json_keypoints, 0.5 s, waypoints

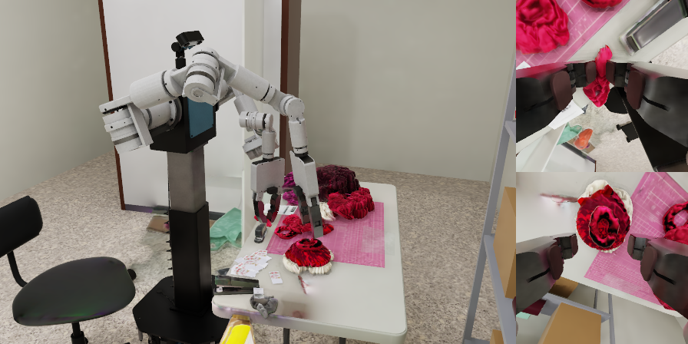R 617 -205 143, 15 9 -99, -53 85 0, 101. L 357 50 5, 0 -1 -100, -55 -83 1, 27. Camera 955 -1672 900, -33 88 -34, 94 35 0
{"right": {"points": [599.8, -215.3, 260.9, 649.6, -256.1, 142.9, 585.0, -153.8, 142.4]}, "left": {"points": [357.1, 50.9, 125.5, 343.9, 30.0, 5.7, 369.7, 69.2, 5.2]}}

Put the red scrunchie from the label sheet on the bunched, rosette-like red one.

{"right": {"points": [600.1, -215.4, 260.9, 649.7, -256.1, 142.8, 585.1, -153.8, 142.4]}, "left": {"points": [346.3, 42.8, 124.7, 326.8, 28.4, 4.9, 364.9, 55.6, 4.6]}}
